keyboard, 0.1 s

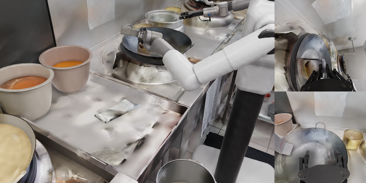R 288 529 1641, -94 24 24, 25 2 97, 70. L 13 545 1362, -24 30 92, 24 -90 35, 9. Camera 875, 0 56 83, 100 0 0

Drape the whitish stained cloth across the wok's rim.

L> a1 f4 s5 x9
